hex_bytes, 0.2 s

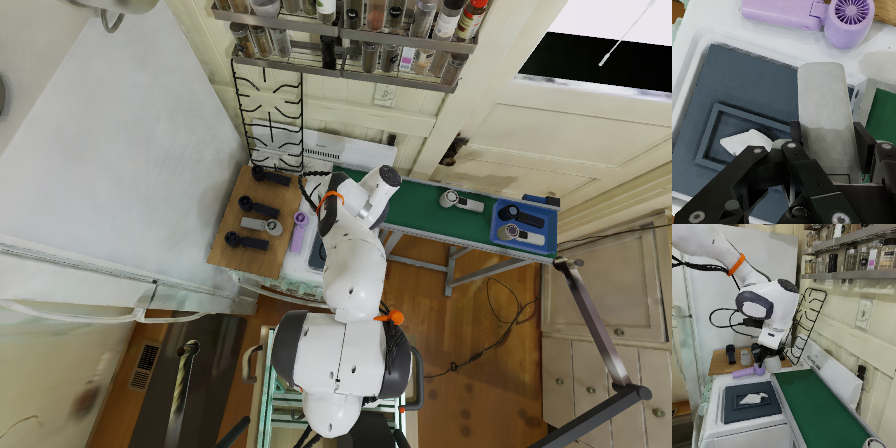R -8 990 342, -40 91 -2, -7 0 100, 39. Camera 1152, -1 95 31, 100 1 0

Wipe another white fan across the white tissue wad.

6E489F79C7DE6C984AFFB
